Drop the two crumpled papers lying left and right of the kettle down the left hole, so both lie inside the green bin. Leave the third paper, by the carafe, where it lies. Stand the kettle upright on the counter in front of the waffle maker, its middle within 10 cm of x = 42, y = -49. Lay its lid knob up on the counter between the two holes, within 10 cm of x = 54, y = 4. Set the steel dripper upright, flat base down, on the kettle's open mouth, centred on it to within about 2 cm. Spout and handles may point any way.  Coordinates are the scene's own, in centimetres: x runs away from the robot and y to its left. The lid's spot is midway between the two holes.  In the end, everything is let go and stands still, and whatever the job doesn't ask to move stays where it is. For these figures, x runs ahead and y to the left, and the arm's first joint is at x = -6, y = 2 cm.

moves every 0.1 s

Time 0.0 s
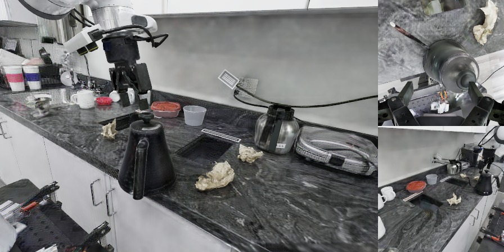C521 R468537365519598496568484428088e375439286

R507491495506500500488
R513482491511500500488
R518482488514500500485
R517485487514500500494
R514491488512499499495
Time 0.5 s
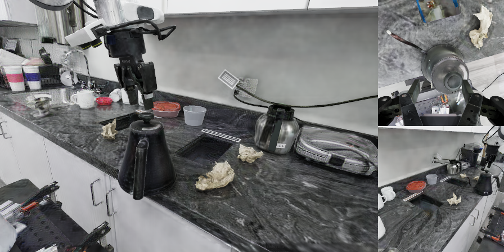C521 R473533362518598506567492426070e374440282

R510496491510499499500
R508498492508499499500
R507499493507499499500
R508498493507499499500
R508498493507499499500
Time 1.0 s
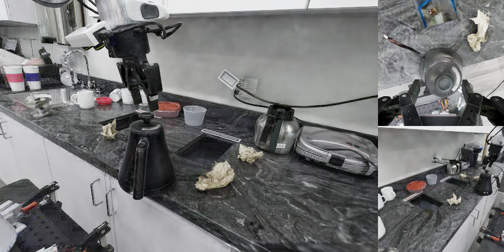C521 R476533360519597513567497426070e372442279

R506498494506499499500
R504499496505499499500
R502499497504499499500
R501499498503499499500
R501499498
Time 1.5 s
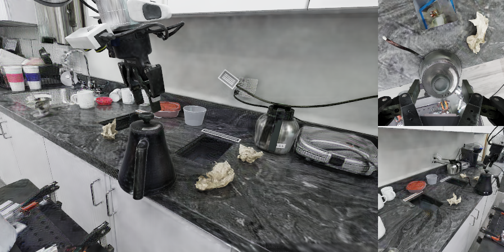C521 R477533359519597515567499426070e372443278

R501499498
R500499498
R500499498
hold
hold
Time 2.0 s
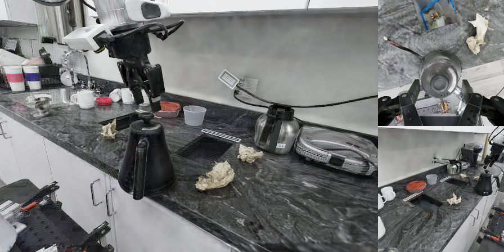C521 R478532358520596518567500426071e371443278

hold
hold
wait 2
R500508501
R500516501
R500519500
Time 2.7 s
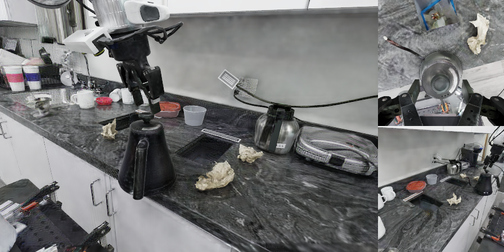C521 R477534358520596518567500426071e371443278

R500520500
R501516499
R502513499
R503508499
R503505498
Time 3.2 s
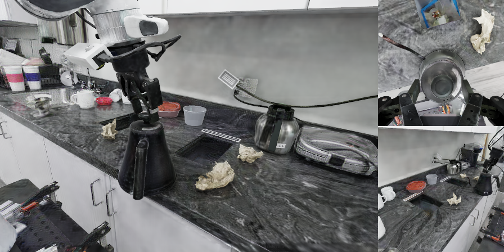C521 R477539359519596519567501426071e372442279

R503503498499500500460
R503502498499500500460
R503502498499500500460
R503501499499500500460
R503501499498500500460
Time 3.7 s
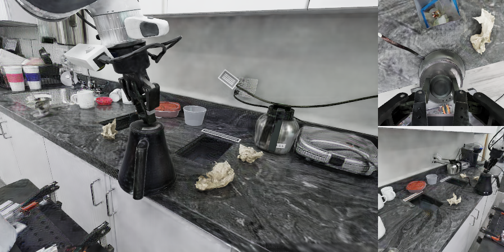C521 R477539359519596519567501426037e372442279

R502501499498500500463
R502501499498500500463
R502501499498500500463
R502501499
hold
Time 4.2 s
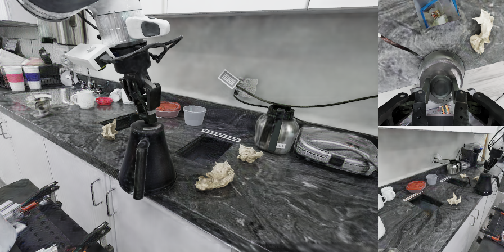C521 R477539359519596518567500426037e373442280

hold
hold
R499495499
R498489499
R498478499
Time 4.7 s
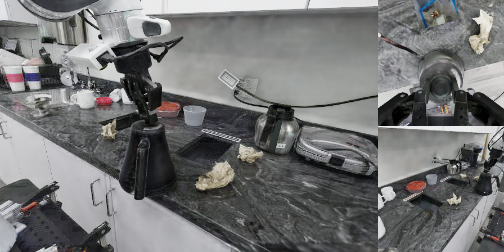C521 R478539358519597517568500426037e373441280

R498466500
R498468500
R496475501
R494484501
R493490502
